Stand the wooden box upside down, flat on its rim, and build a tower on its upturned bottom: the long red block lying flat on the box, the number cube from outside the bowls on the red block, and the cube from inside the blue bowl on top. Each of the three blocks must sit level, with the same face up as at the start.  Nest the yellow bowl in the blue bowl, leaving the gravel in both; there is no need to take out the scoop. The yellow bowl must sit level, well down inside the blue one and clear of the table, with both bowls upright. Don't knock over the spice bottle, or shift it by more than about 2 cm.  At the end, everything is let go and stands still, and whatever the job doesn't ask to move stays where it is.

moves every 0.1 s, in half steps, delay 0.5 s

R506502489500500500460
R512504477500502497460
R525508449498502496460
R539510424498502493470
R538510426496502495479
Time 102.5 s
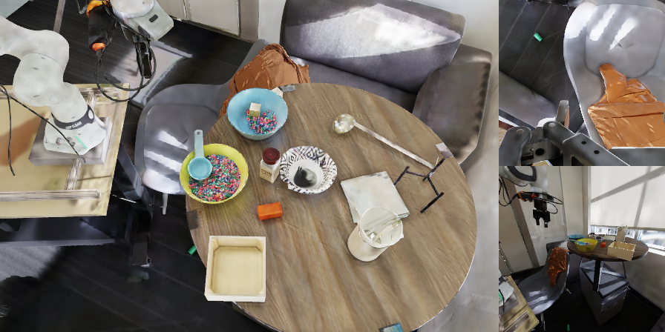C559 R435667428491598516486483598087e326605439

R544508418496502495489
R547508413495502494500
R553508405493502492500
R543506422495502494500
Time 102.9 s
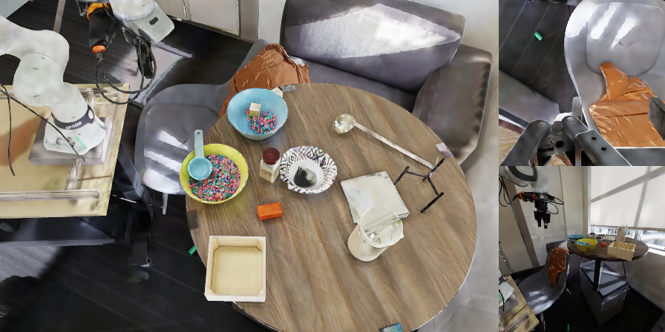C559 R437668424492598516487483598056e327605439

R544506421495502494500
R546506415493502492500
R551506405493502492500
R540504420494502495500
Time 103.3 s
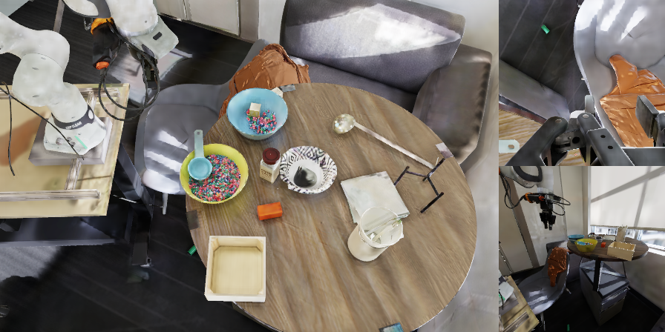C559 R442670413496599516488484598044e331604438

R542506417494502495500
R546506415493502492500
R551508405494504491500
R541506421495502494500
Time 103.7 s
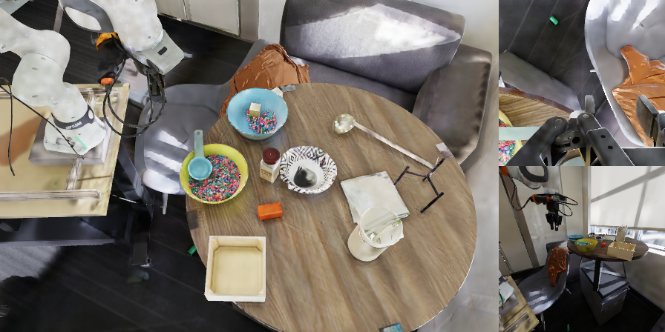C559 R448671403500599514490486598044e337602437

R544506421496502492500
R550506420496502492500
R554506411496504489500
R545504426497504490500
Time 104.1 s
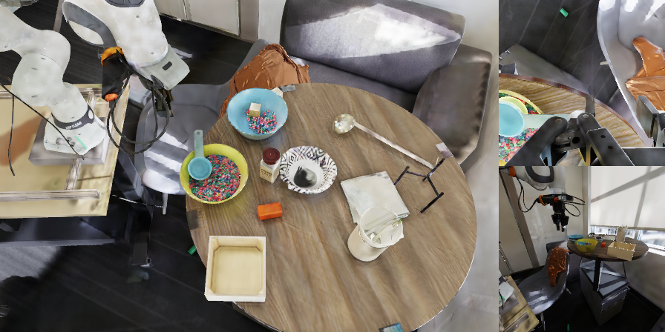C559 R453673392503599512491488599044e343602436

R547506423497504490500
R551506418497504490500
R555506409496504489500
R546506422496502492500
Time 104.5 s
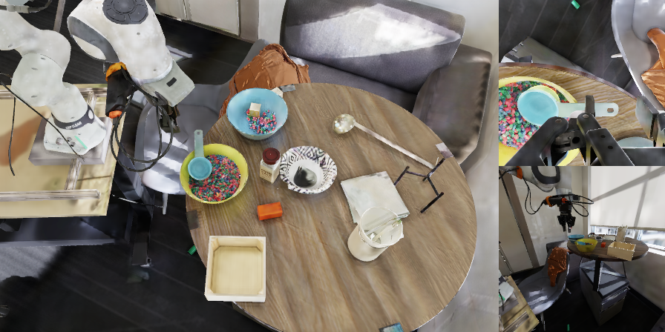C559 R458674381506599510493491599044e350602434

R547506420496502492500
R551506415497502490500
R555506406496504489500
R545506419496504492500
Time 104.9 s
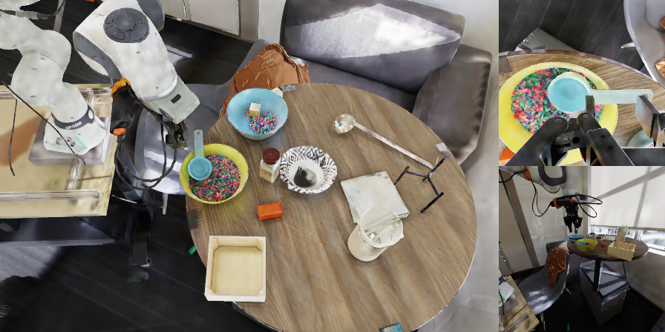C559 R463676371511599508495492600044e357602433

R547506418494504491500
R552506414494502491500
R555506406494502491500
R545504419496502492500
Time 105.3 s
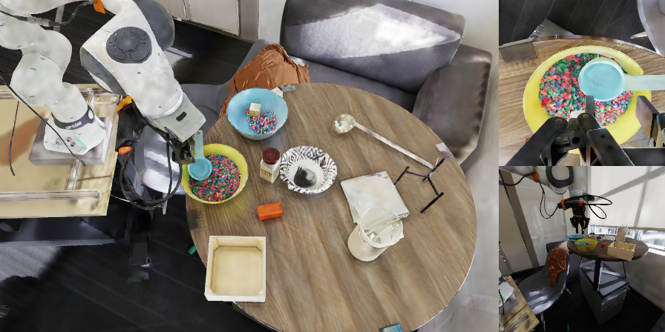C559 R469678361515599507496494600044e365603431

R546506415493502492500
R550506410494504491500
R552506407493504490500
R544504418493502492500
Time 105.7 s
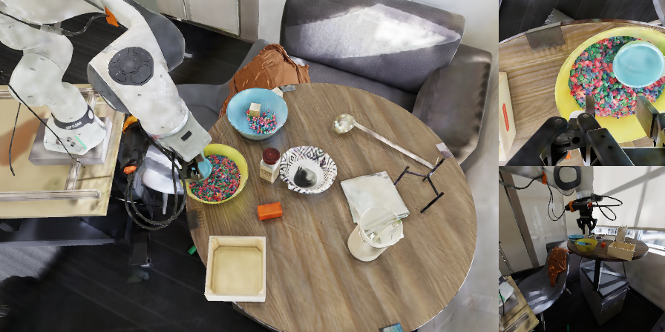C559 R474679351519598505498495600044e374606429

R542504424495502494500
R540502433495500494500
R537500440495500494500
R532500447496500495500
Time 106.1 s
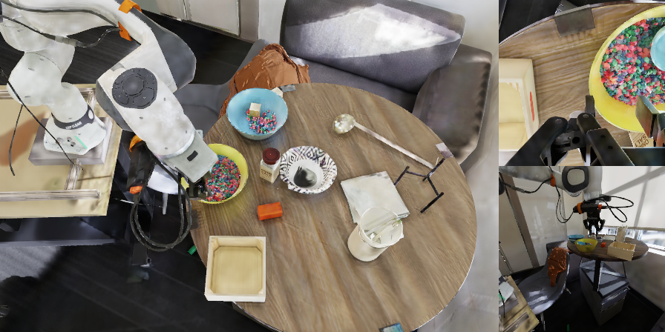C559 R480681340523597503500496600044e382610425

R528498456
R524496465
R520496470
R518494476500498497500
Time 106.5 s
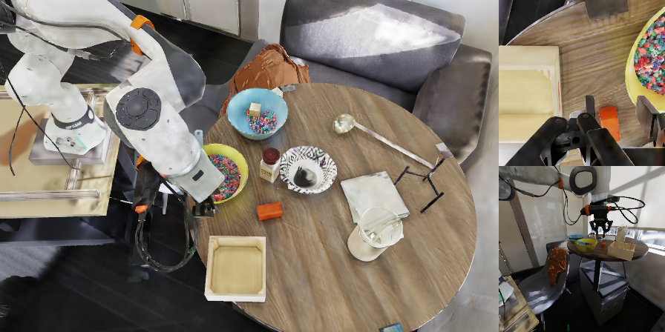C559 R484683331525597501502498600044e389614421

R517494478
R517494478501498496500
R514494481
R511496486
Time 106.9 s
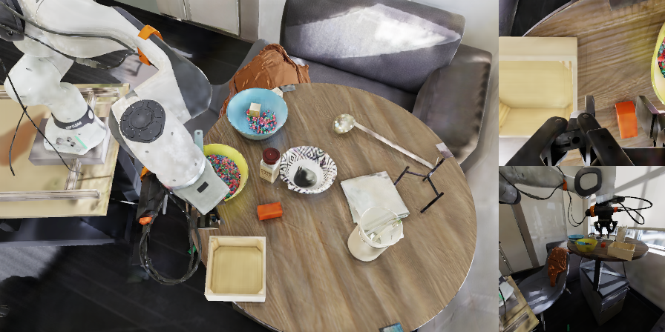C559 R486683326526597499503500600044e393617419

R509494492
R506494495
R506492499
R506492499
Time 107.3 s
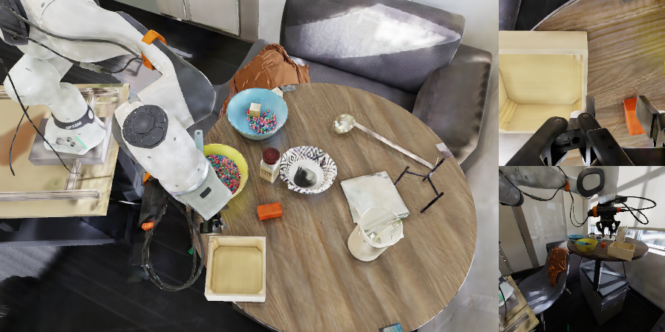C559 R488684323527596498503501600044e394619417

R504494498
R502496497
hold
hold
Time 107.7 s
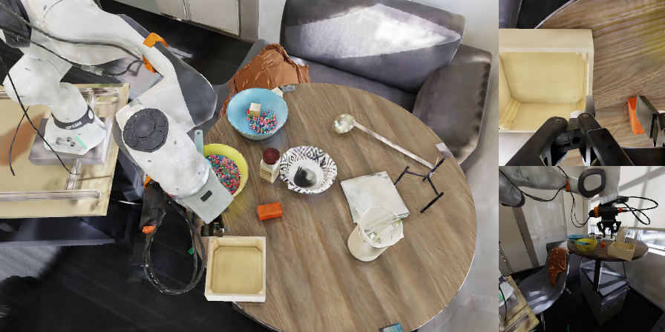C559 R489684323527596499503501600044e395619417

hold
hold
hold
hold
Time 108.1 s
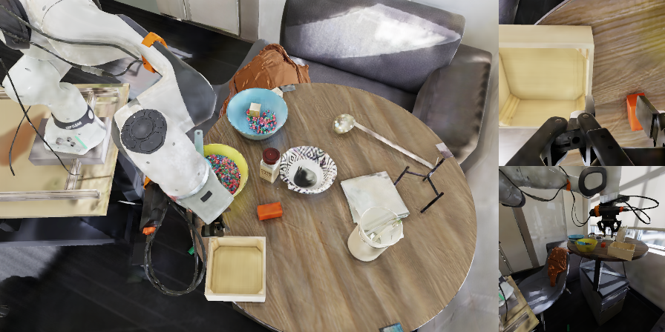C559 R489683322528596500502500600044e395620416

hold
R511524488500502497500
R522548477500504493500
R531566466499504492500
R529560464496504492500
R527558470495502494500
R524546481495502494500
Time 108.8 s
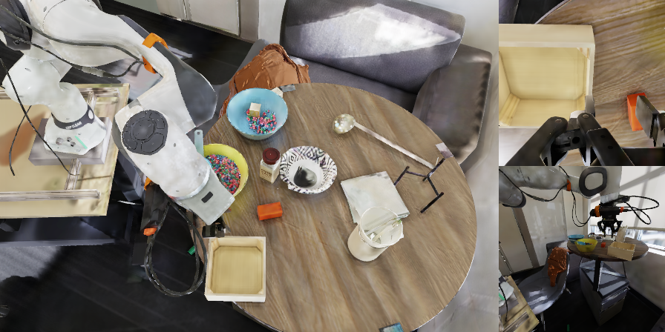C559 R489683322528596500502500600044e396621415

R525538486495502496500
R520532490
R517526490
R516522489495502496500
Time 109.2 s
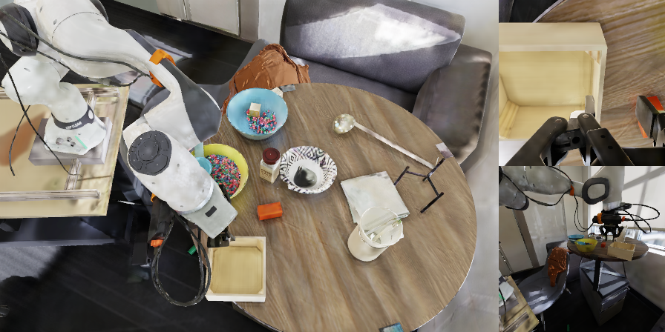C559 R492693319531595501503498600044e398624413

R514518488495502496500
R514518488495502496500
R513518490
R513518490
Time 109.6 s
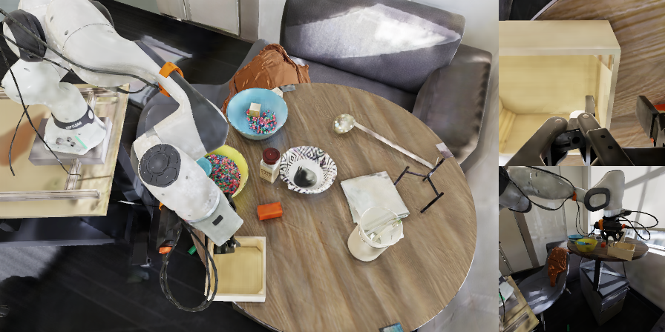C559 R495698319531595501504498600044e400626412

R510512490
R507508490
R507502490
R507500490
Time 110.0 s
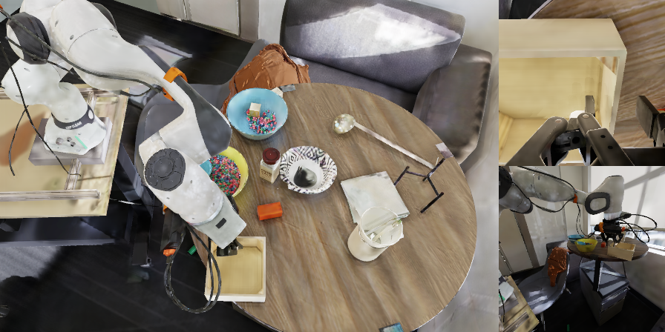C559 R496701318531595500504498600044e402627412

R506498492
R506500492
R505500494
R502502497
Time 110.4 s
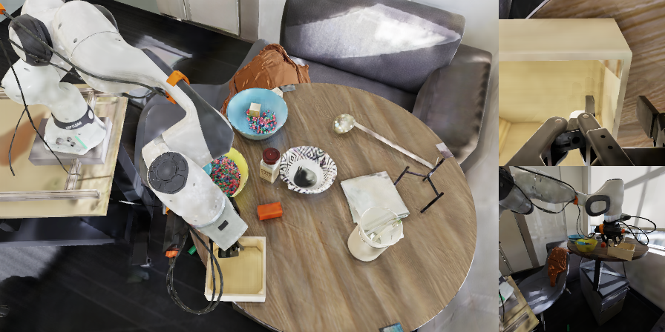C559 R497703318531595500504498600044e402628411

hold
hold
hold
hold
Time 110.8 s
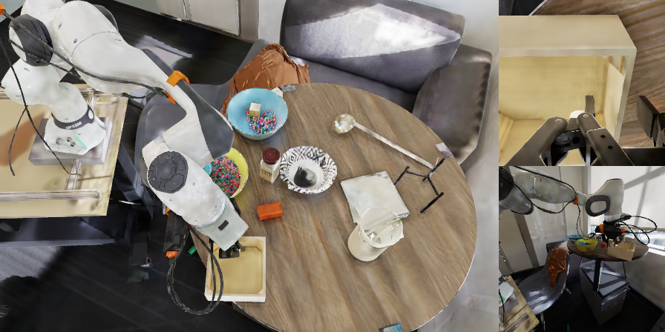C559 R498702317532595499504500600044e402628411

hold
hold
hold
hold
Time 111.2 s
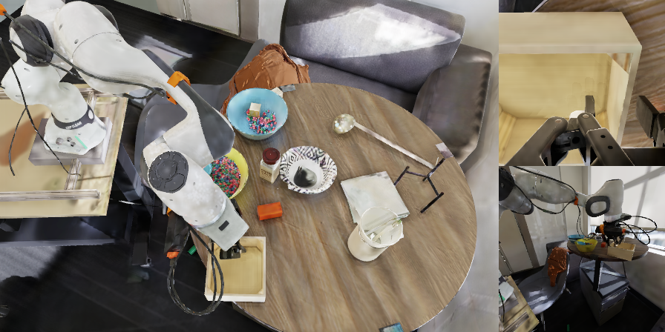C559 R498703317533595498505500600044e402628411

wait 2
R499498502501500498460
R499498502501500498460
R499498502501500498460
R497496500500500500468
R499496502500500500478
R498496503500500500487
R498488503504500501493
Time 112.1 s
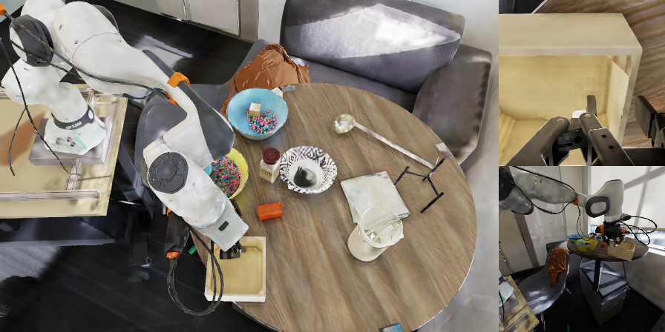C559 R498703317533594498505500600032e402628411

R498480503508502499494
R499464504517506498494
R502450504527512498494
R505438504534520498494
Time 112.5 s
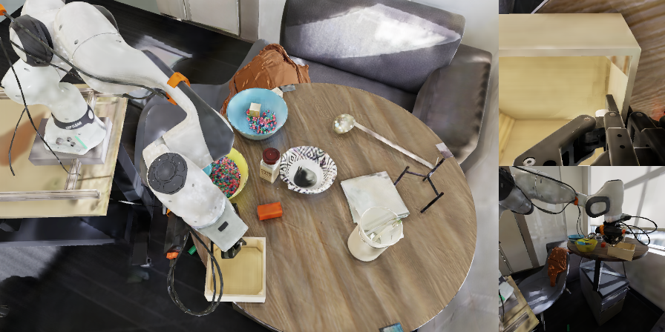C559 R498703317533594498505500600006e402628411

R510436500538526496494
R512444497540530497494
R516456495542532497494
R518466493542532497494
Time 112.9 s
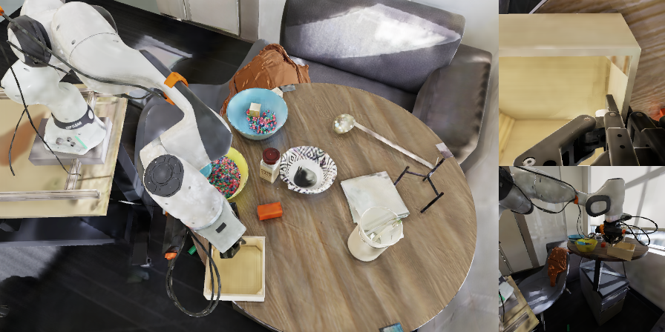C559 R497700318535594503506494600006e401628410

R516470492544532495494
R514474491542530494494
R512472491543530492494
R508472493542528491494
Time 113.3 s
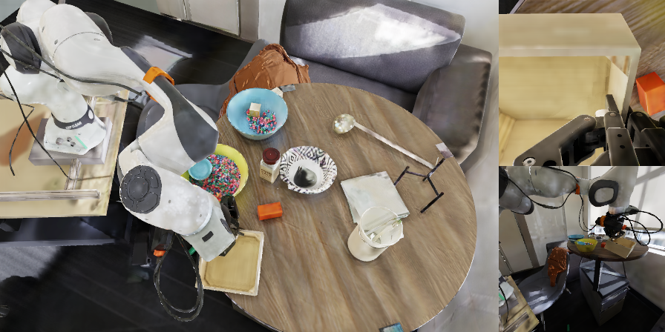C559 R497689319541590517519474595006e399630404

R505472494543528490494
R501476496542528487494
R500478497544528485494
R494482501543526482494
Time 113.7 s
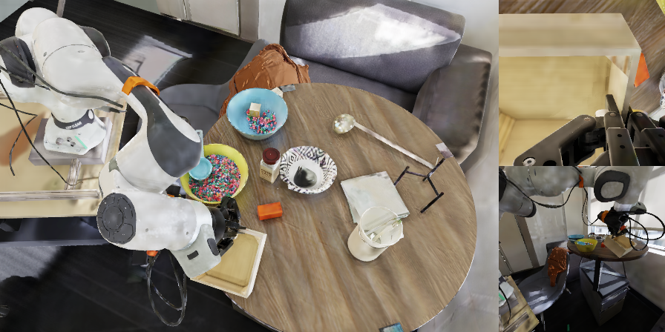C559 R498684318551582528530453583006e397633398

R489482504543526482494
R485480506543528480494
R484478508541530478494
R481478508541530476494
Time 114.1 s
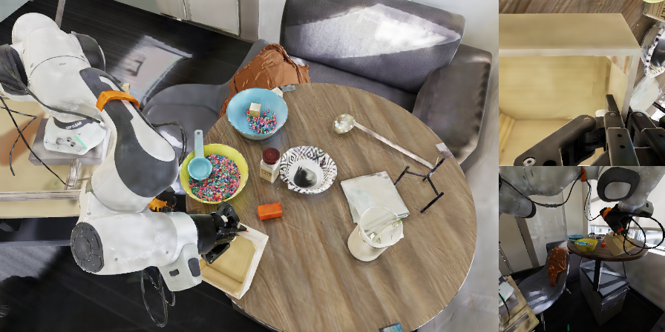C559 R498679316563570534536435567006e394634395

R480482510539530474494
R474484511539530472494
R473488510537530470494
R469492512533530470494
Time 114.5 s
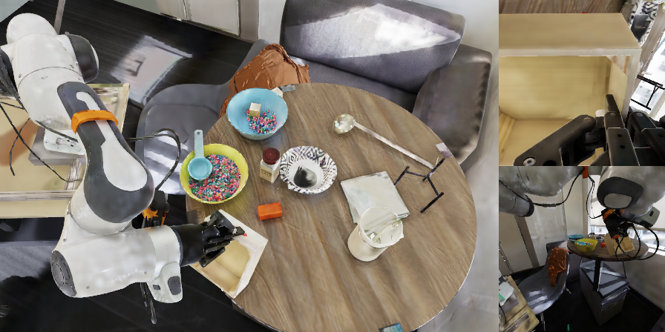C559 R497677314575555537535420548006e390632394

R468494513530530467494
R466498512528528466494
R468498513524526468494
R472498511518520476494
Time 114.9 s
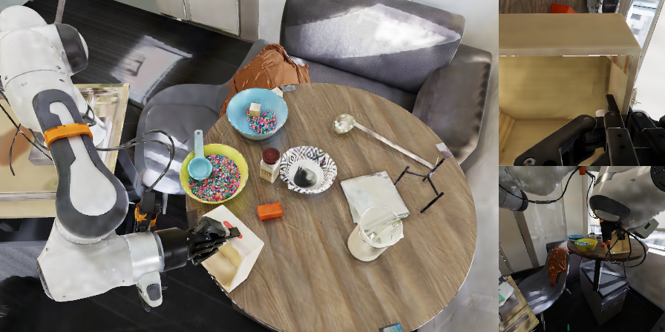C559 R495675313587536533528408527006e386627396

R476498509514516481494
R478500509513514482494
R482502507512512484494
R485504506510510487494
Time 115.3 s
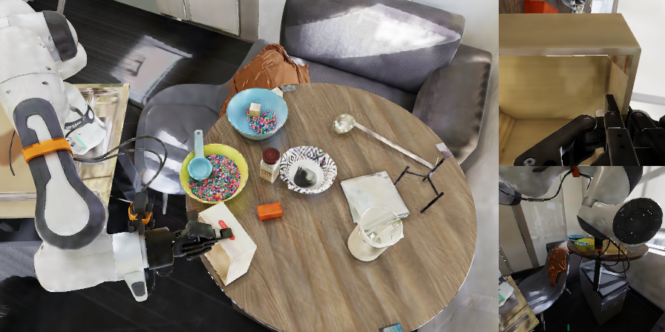C559 R491676313596516523514402511006e382622399

R488506506507508490494
R491506506505504494494
R494504505
R496504505
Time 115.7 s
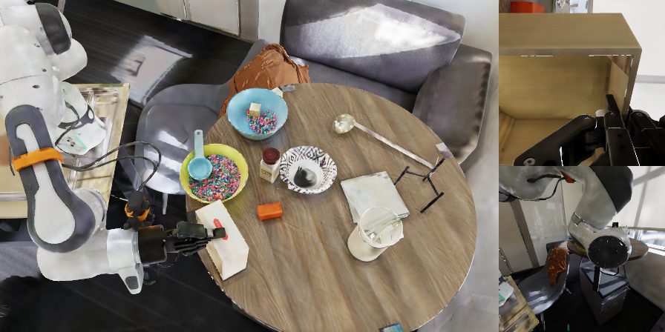C559 R488677313599505515505400503006e380620401

R496504505
R499504504
R499504504
R499504504
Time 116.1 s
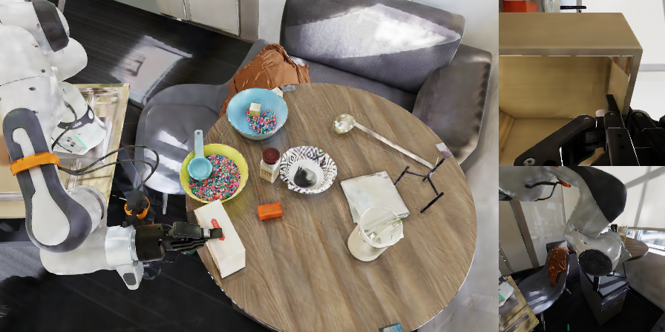C559 R487677313599501512501400500006e379619401

R499504504
R499504504
R499504504
R499504504
R499504502
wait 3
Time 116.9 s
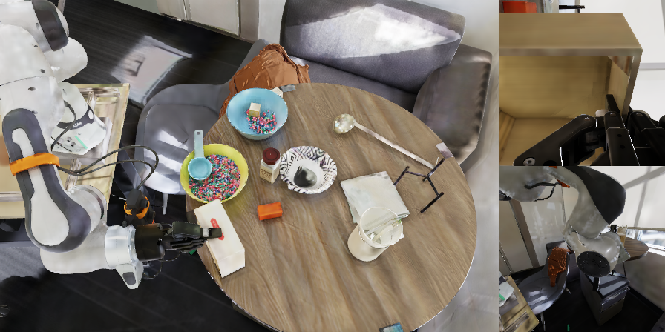C559 R487677314599500512500400500006e379619401

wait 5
R500504500500500500540
R500502500500500500540
R501502498500500500540
R501492496498500499540
R493484492496500502540
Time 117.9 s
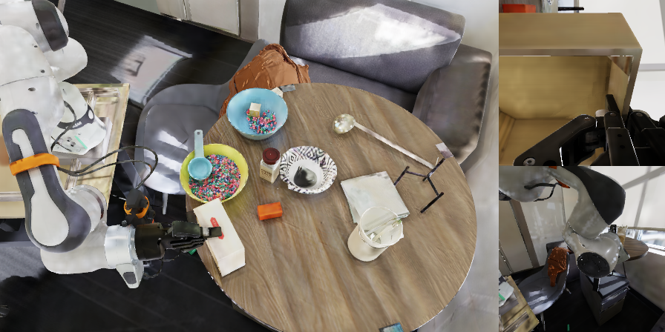C559 R487677314599500512500400500006e379619401

R482480491495500506540
R467478488491498518540
R455472486488498526534
R458466483485500536526
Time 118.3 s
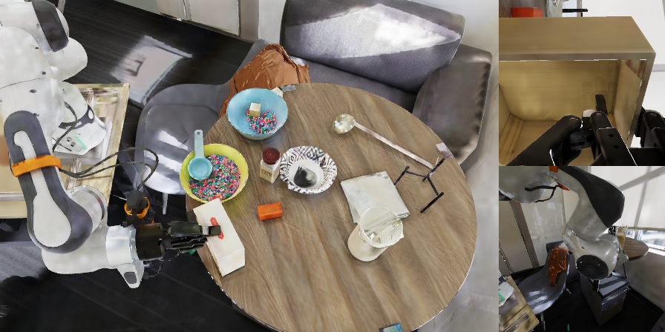C559 R487680315599501512501400499035e379619401

R463462482485502544517
R482462484483502550507
R497462488482502551500
R507464488482502551500
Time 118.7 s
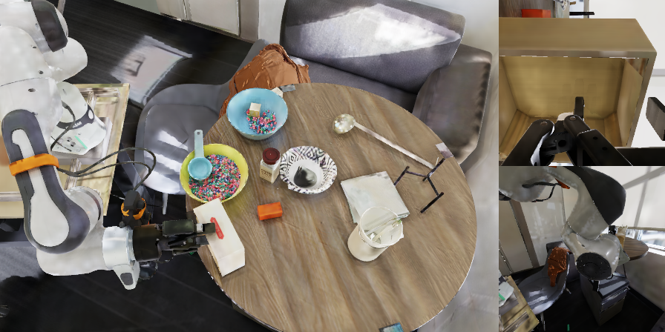C559 R483680315598508515507400504071e378618402

R511468486480502550500
R510470483480504550500
R512470481480504550500
R515470484478504549500
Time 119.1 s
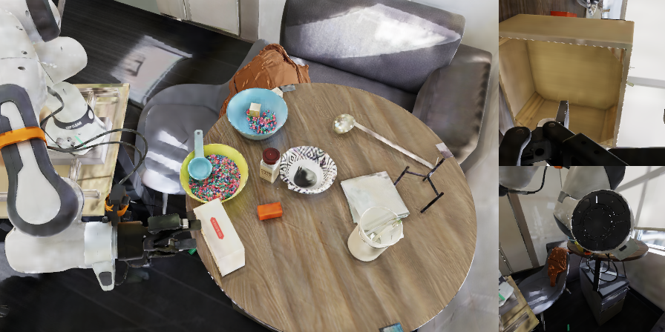C559 R477678314593532517530406513088e376614406

R518470486477504548500
R521472488477504548500
R526472489477504548500
R528474489476504545500
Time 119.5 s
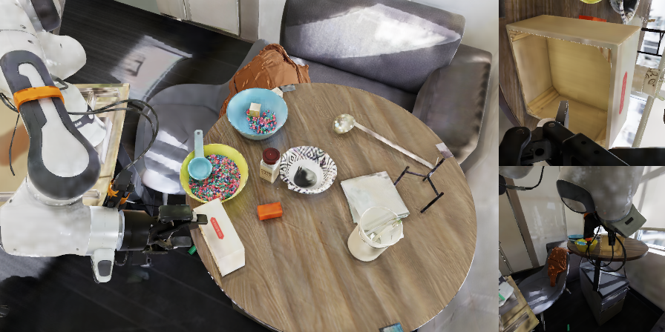C559 R477676314580558516554419524088e376613410

R531476488476504545500
R532480491478502546500
R533480492478502549500
R528480489483502532500
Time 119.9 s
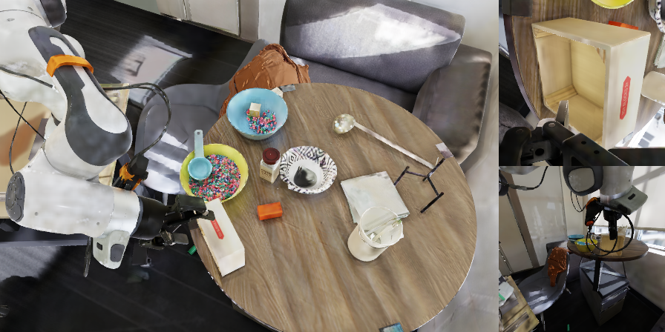C559 R478675316561578510572439534088e379613412

R530480487484502531500
R527480488483502532500
R524478488484502528500
R530476493483502530500
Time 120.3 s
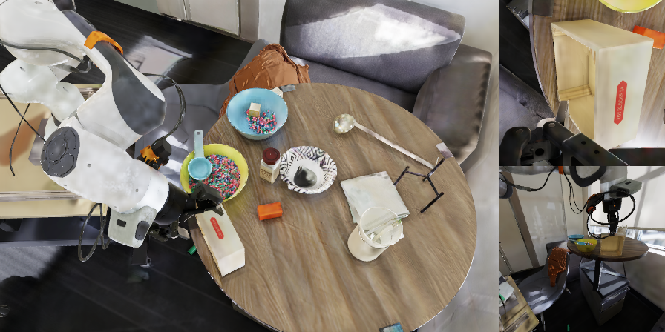C559 R480674317539592502584463541088e384615413

R531476496483502530500
R529478494484502525500
R530478493486502519500
R529480492489504512500
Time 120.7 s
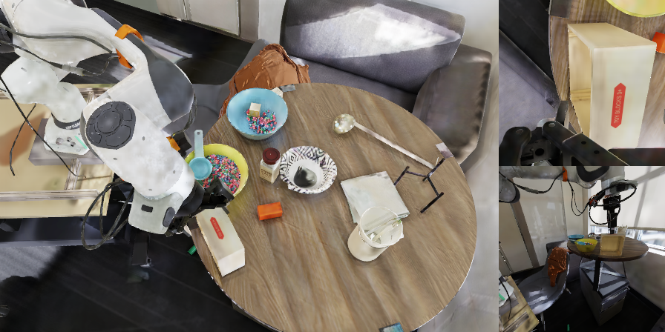C559 R481674317523597496588481544088e390618412

R524480491491504506500
R522480491493504500500
R518480493494504498500
R517480498494504498500
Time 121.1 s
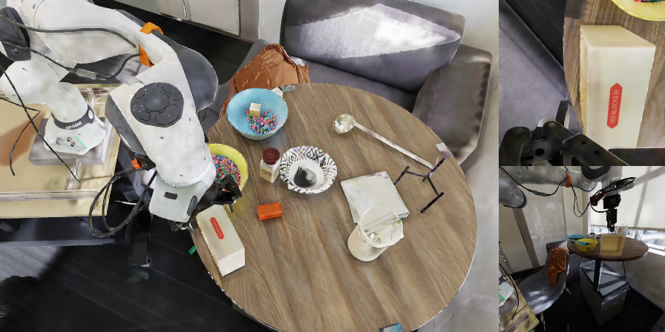C559 R482673318508599491588497546088e396623411

R517480498494504498500
R516484502
R512490501
R507498500
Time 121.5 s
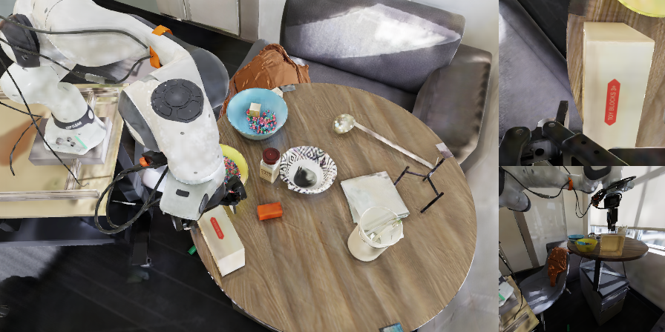C559 R483673317505599490589500546088e399626409

hold
R497502498
hold
hold
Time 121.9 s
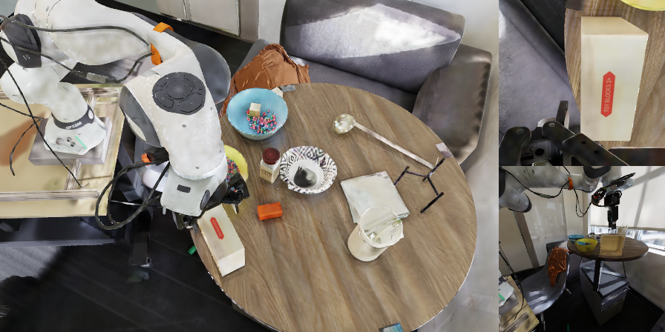C559 R485671317506599487589500545088e399626410

hold
hold
hold
R500518500
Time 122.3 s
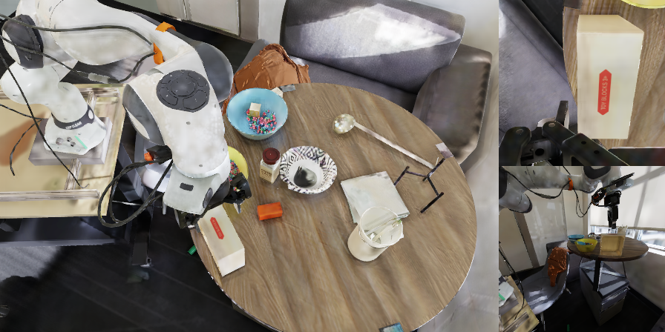C559 R485671317506599487590501545088e400627410

R498532499
R500542497
R501546496
R502540497
R502532497
R501526498
R501524498
R501524498
